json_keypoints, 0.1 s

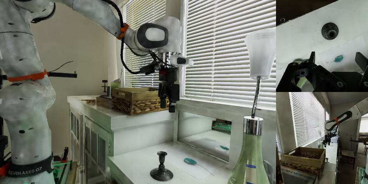R 470 -15 268, 0 0 -100, 5 100 0, 88. Camera 204 -581 380, 25 97 -7, 97 -25 2
{"arm": {"points": [470.6, -15.4, 388.4, 467.4, -69.0, 268.3, 472.9, 38.6, 268.5]}}

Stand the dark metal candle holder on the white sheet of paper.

{"arm": {"points": [464.1, -9.8, 347.7, 460.8, -63.3, 227.6, 466.4, 44.4, 227.9]}}
